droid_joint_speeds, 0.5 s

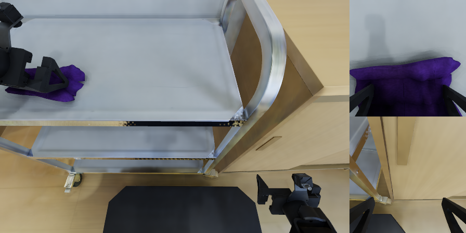R joints 47 9 -7 -120 -4 -1 18, 299 -279 -213, 83 -8 -55, 0 -99 14, 99. L joints 74 -80 -81 130 86 40 -59, 472 330 27, 45 -8 -89, -19 -98 0, 100. Torso joints 220. Base. Camera 219 27 289, 51 1 -86, 1 -100 0

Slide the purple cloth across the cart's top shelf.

[0.00, 0.00, 0.00, 0.00, 0.00, 0.00, 0.00, 0.01, -0.02, -0.28, 0.01, -0.32, 0.09, -0.43, 0.08, 0.01, 0.000, 0.000, 0.000, 0.000]
